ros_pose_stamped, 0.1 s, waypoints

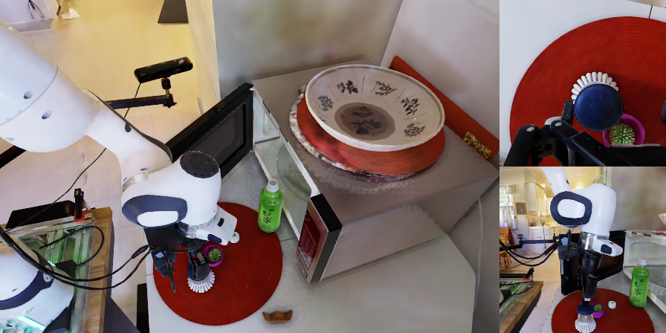R 362 -18 105, -18 -2 -98, -20 98 1, 88. Camera 414 -394 851, 17 64 -74, 97 -26 0
pose: {position: {x: 0.3622, y: -0.0178, z: 0.1053}, orientation: {x: 0.099, y: -0.991, z: 0.002, w: 0.092}}
gripper: {position: 0.0880}

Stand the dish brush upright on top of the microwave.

pose: {position: {x: 0.3684, y: -0.0229, z: 0.1065}, orientation: {x: 0.099, y: -0.991, z: 0.008, w: 0.087}}
